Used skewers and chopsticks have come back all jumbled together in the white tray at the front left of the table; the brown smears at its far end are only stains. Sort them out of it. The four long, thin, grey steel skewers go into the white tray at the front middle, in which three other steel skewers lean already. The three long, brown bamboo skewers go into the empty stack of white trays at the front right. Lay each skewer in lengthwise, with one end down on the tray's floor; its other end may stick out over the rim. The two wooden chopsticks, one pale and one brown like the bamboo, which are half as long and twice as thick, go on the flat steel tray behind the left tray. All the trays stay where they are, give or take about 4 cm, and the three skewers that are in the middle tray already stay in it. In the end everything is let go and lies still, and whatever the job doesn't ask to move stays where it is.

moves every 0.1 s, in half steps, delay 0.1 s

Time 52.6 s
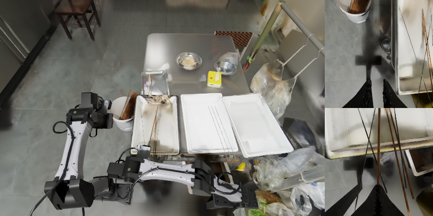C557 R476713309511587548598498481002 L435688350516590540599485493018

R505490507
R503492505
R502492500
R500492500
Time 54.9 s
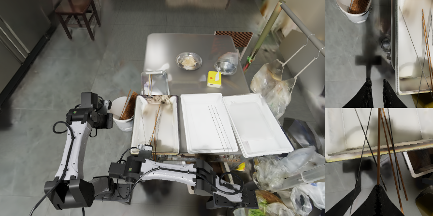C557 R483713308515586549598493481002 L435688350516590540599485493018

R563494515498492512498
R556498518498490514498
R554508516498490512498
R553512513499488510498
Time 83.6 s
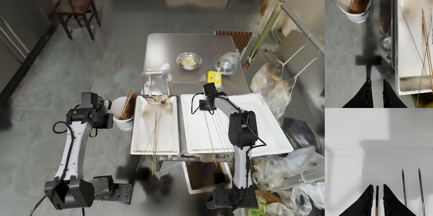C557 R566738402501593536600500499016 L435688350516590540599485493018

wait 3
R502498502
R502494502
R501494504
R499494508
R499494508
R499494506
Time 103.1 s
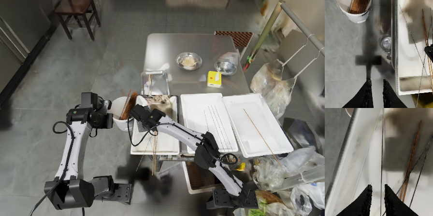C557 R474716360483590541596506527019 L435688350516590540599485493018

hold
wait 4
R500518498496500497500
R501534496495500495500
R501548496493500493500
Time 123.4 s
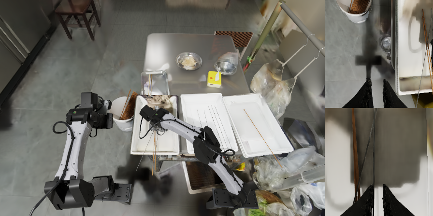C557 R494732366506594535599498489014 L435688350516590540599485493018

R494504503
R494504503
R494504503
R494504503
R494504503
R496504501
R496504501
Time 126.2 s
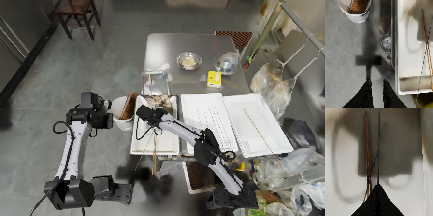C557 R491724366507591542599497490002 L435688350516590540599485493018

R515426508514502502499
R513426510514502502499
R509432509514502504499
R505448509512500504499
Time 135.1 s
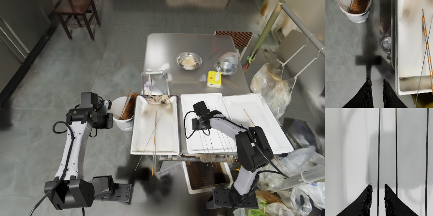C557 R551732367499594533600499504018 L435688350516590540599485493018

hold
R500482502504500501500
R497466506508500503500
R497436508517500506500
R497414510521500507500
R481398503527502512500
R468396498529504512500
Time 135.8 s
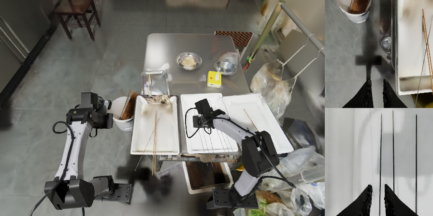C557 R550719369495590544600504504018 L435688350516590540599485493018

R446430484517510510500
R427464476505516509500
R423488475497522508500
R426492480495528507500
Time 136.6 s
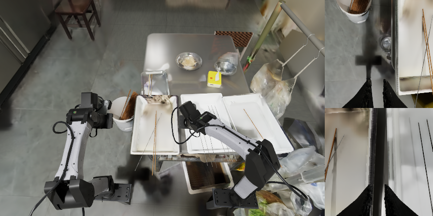C557 R524708360487586549599516499018 L435688350516590540599485493018

R451512487494528501500
R433510485494528501500
R449512487496522499500
R454514486494524499500
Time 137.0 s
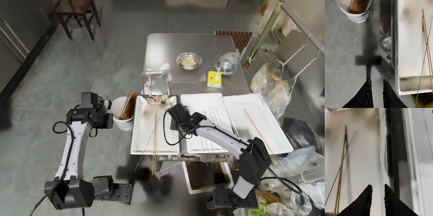C557 R513707356486587547598520492018 L435688350516590540599485493018

R454516484494526499500
R436514483494528499500
R452516485496522497500
R454520484494522497500
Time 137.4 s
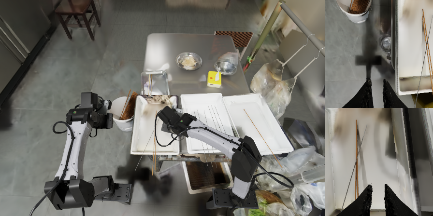C557 R503707353486588546596523485018 L435688350516590540599485493018

R454522484494524497500
R436522483494526497500
R454526486497522495500
R458532482497520494500
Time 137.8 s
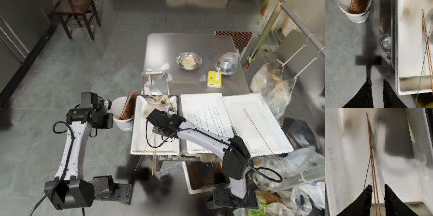C557 R492707350485588545594527479018 L435688350516590540599485493018

R468534485497522494500
R461532491497522494500
R461534489497520494500
R475532491497518494500
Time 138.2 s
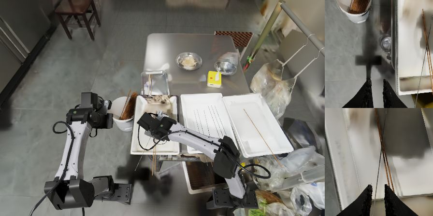C557 R484709347486589544592528473018 L435688350516590540599485493018

R485532494499516492500
R492532497499514490500
R490532499499514490500
R490532497499512490500
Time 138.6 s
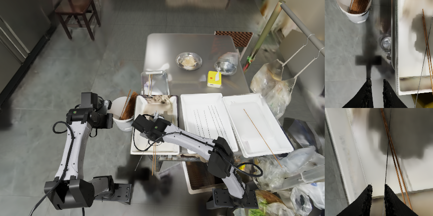C557 R480710346485589543590530469018 L435688350516590540599485493018

R492532497499512490500
R494532497501512490500
R492532499501510490500
R498532500501510490500
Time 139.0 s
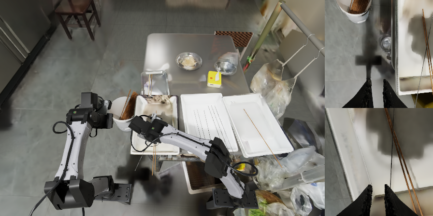C557 R478710345485589542589530467018 L435688350516590540599485493018

R502530502502508488500
R506528503502508488500
R507528505502508488500
R507528505502508488500
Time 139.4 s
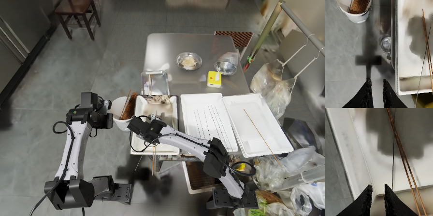C557 R477711344485589542589531466018 L435688350516590540599485493018

R507528505502506488500
R508526503502506488500
R506516501501504492500
R504502501
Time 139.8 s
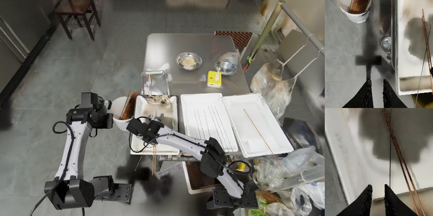C557 R478715345491590543590526464018 L435688350516590540599485493018

R502496502
R500496502
R498496500
hold
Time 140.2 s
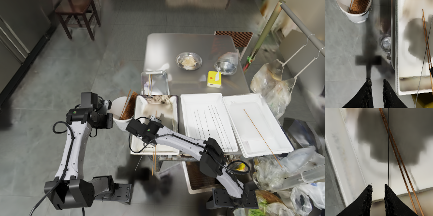C557 R478714345492590543589526463018 L435688350516590540599485493018

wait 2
R500514498498498498500
R502530498497498495500
R505546497495498491500
R506560497493498489500
R506560497493498489500
R507556495493498489500
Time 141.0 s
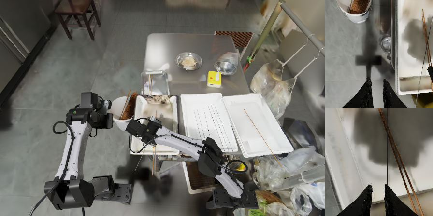C557 R478719345495591542590522463018 L435688350516590540599485493018

R509550495493500489500
R509548495493498489500
R505538497495498493500
R505532497497498494500
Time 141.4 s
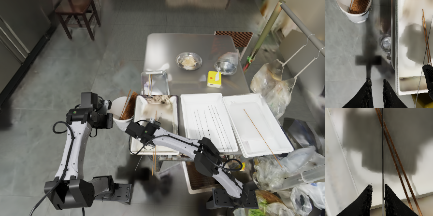C557 R479724345498592540591518462018 L435688350516590540599485493018

R505528497497498495500
R505530497497498495500
R505534497495498493500
R507540495495498493500
R506538497495498493500
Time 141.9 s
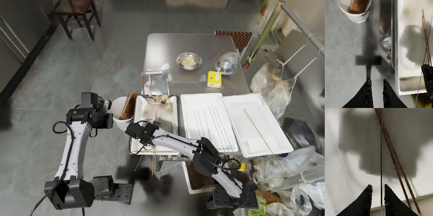C557 R479726345499592540591517462018 L435688350516590540599485493018

R505528497497498495500
R505524497
R505522497
R505522497
R505522497
R505522497
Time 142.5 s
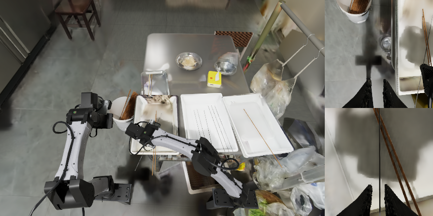C557 R479727344500592539591516462018 L435688350516590540599485493018

R505520497
R502512498
R498504500
R496498501
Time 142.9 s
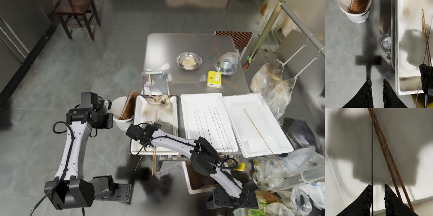C557 R481730344503592538592513462018 L435688350516590540599485493018

R496498501
R496498499
hold
hold
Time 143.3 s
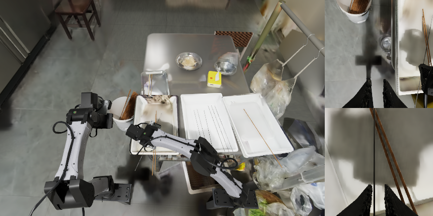C557 R480730344502592538592514463018 L435688350516590540599485493018

hold
R498498500500500500481
R498498500500500500481
R500498500500500500495
hold
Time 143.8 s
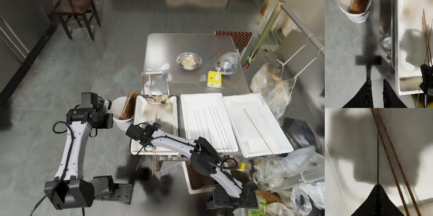C557 R480729344502592539592514463002 L435688350516590540599485493018

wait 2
R498484500499502504498
R496468501503502506498
R500440502510500503498
R503412505518500498498
R507394505523500497498
R511384506527500494498
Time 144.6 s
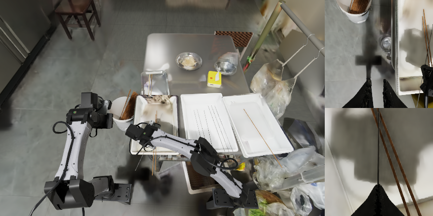C557 R479726344502591541592515464002 L435688350516590540599485493018

R517406506521502495498
R519420507517502496498
R519434509512504500498
R515436508512504502498
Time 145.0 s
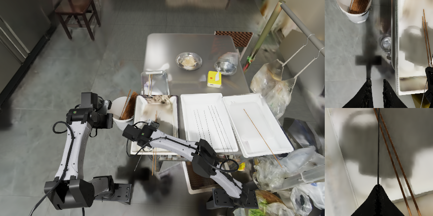C557 R480722344505589545593513465002 L435688350516590540599485493018

R513436510512502504498
R511436510512502504498
R507442509512502504498
R505458507508502503498
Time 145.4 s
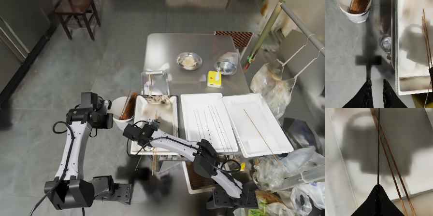C557 R481716344504588548593515465002 L435688350516590540599485493018

R504482503
R504504499
R500510498
R500510500
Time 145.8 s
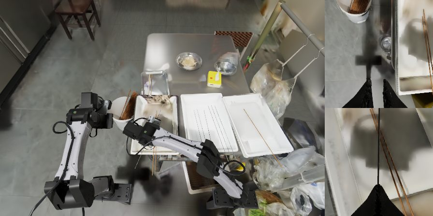C557 R481713345504587550592516465002 L435688350516590540599485493018

R498510500
R498510500
R498510500
R498510500
R498510500
R498508500
R498508500
R498508500
R498508500
R498508500
R498508500
R498508500
R498508500
R524508501500496498498
R552508503499492496498
R578504505499486494498
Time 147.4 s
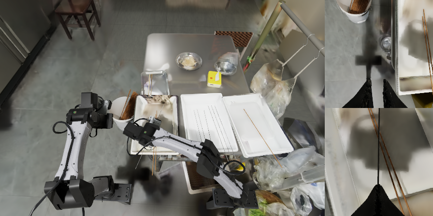C557 R485718343508588548593510466002 L435688350516590540599485493018

R579468515504482503498
R571446524507480511498
R565448523506478513498
R567464515505476509498
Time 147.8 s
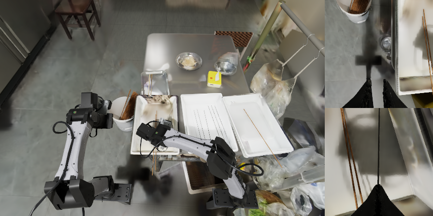C557 R501717345510588547595505471002 L435688350516590540599485493018

R569476511501474504498
R571478512501474504498
R571476514503472505498
R571474512503472505498
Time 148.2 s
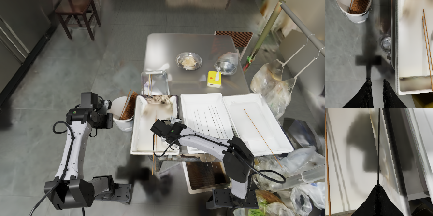C557 R515717346509588546598502479002 L435688350516590540599485493018

R569476511503472505498
R569478511503472505498
R571480512503472505498
R571482510503472505498
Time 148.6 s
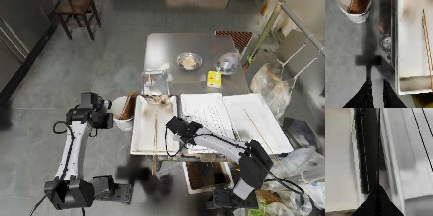C557 R530716347507589545599499487002 L435688350516590540599485493018

R569482510504470503498
R567484509506470503498
R552508507495472503498
R531526506489476507498
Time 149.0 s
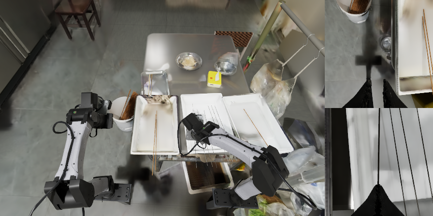C557 R544717348506590543600496495002 L435688350516590540599485493018

R512534504487480506498
R498540500487482508498
R490544497485486506498
R490542497487490506498
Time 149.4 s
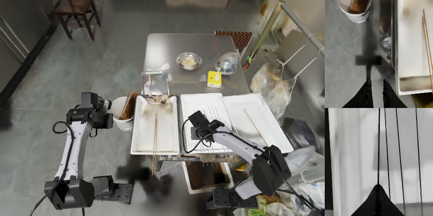C557 R547721348504593536600496500002 L435688350516590540599485493018

R490534499491492507498
R490524501497492510498
R490520503499494510498
R492522501501494508498
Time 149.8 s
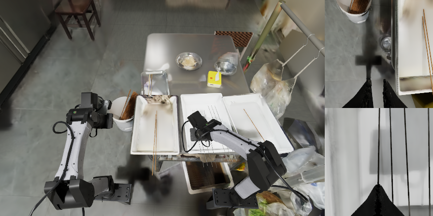C557 R547725348503595532600496502002 L435688350516590540599485493018

R494526501501494506498
R494526499501494506498
R494520501501496506498
R494512503501496508498
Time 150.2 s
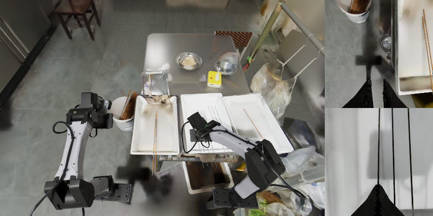C557 R547728348503595532600496502002 L435688350516590540599485493018

R494508501501496508498
R494506501501496506498
R494508499501496506498
R494508499501496506498
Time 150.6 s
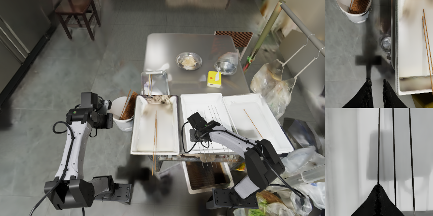C557 R546729348503595532600497502002 L435688350516590540599485493018

R496506499501496506498
R496500501501496504498
R496498499
R496496497
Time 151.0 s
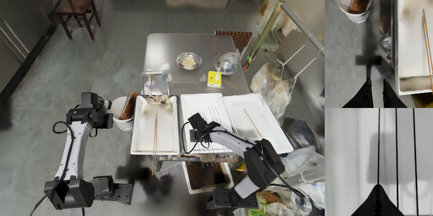C557 R546730348500595532600499503002 L435688350516590540599485493018

R498496498
R500496498
R500496498
hold
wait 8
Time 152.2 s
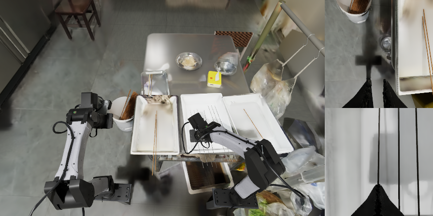C557 R546730348499595533600499504002 L435688350516590540599485493018

hold
hold
R502500498500500500527
R502500498500500500527
R502500498500500500518
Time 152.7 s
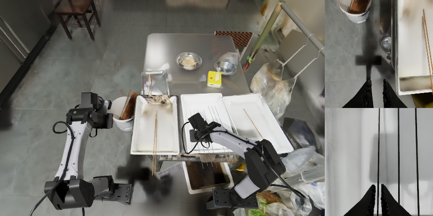C557 R546729348499594533600499504028 L435688350516590540599485493018

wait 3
R499484504504500503500
R497468508509500505500
R495434509519500511500
R494412511526500516500
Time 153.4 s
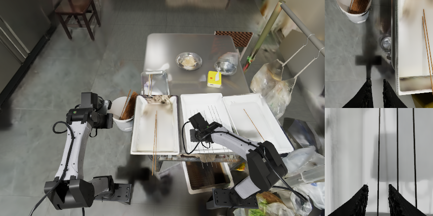C557 R545725349497593537600502504028 L435688350516590540599485493018

R466410513524502515500
R437422518520502513500
R416454521509504505500
R405470529506508503500
